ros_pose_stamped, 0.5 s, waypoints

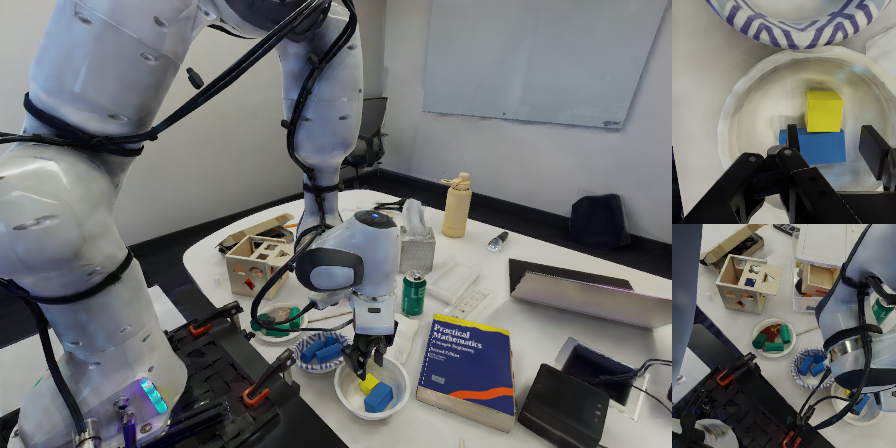R 364 -170 81, 0 0 -100, 100 -6 0, 48. Camera -16 -470 649, 63 65 -44, 71 -70 -2
pose: {position: {x: 0.3643, y: -0.1698, z: 0.0812}, orientation: {x: -0.728, y: -0.686, z: 0.000, w: 0.003}}
gripper: {position: 0.0483}

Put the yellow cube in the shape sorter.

pose: {position: {x: 0.3670, y: -0.1675, z: 0.0361}, orientation: {x: -0.732, y: -0.681, z: 0.001, w: 0.003}}
gripper: {position: 0.0482}
